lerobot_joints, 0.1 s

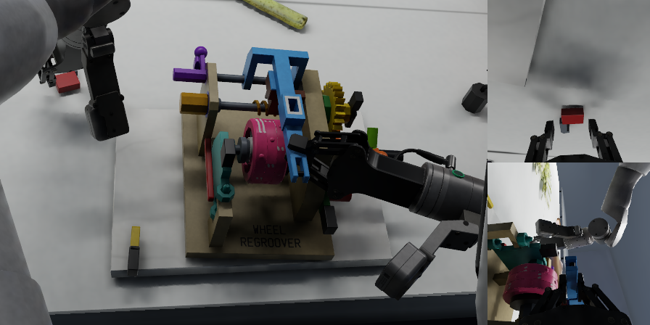R joints 55 58 -95 -102 -31 -14 -28, 407 -17 179, 39 92 -2, 7 -1 100, 12. L joints -88 18 124 -45 18 -28 -45, 633 225 32, 31 11 -94, -34 94 -1, 46. Camera 2 203 750, 55 -23 -81, -12 -97 19
{"right_j1.pos": 55.3, "right_j2.pos": 58.4, "right_j3.pos": -94.8, "right_j4.pos": -101.9, "right_j5.pos": -30.8, "right_j6.pos": -14.1, "right_j7.pos": -28.3, "right_grip.pos": 17, "left_j1.pos": -88.0, "left_j2.pos": 17.5, "left_j3.pos": 124.0, "left_j4.pos": -45.5, "left_j5.pos": 18.1, "left_j6.pos": -28.4, "left_j7.pos": -44.9, "left_grip.pos": 63}

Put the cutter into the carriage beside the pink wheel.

{"right_j1.pos": 55.3, "right_j2.pos": 58.4, "right_j3.pos": -94.8, "right_j4.pos": -101.9, "right_j5.pos": -30.8, "right_j6.pos": -14.1, "right_j7.pos": -28.3, "right_grip.pos": 0, "left_j1.pos": -85.4, "left_j2.pos": 15.4, "left_j3.pos": 124.5, "left_j4.pos": -40.4, "left_j5.pos": 18.9, "left_j6.pos": -29.8, "left_j7.pos": -42.8, "left_grip.pos": 58}
